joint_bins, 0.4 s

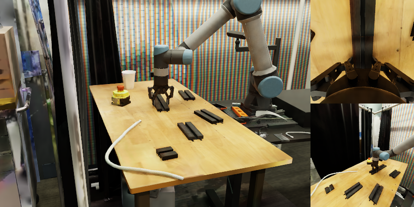R joints -195 -69 112 -133 -90 76, 554 -7 18, 0 0 -100, -100 1 0, 60. Camera 836 1434 530, -16 -93 -33, -98 17 0

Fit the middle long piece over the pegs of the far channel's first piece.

128 128 128 128 128 128 255
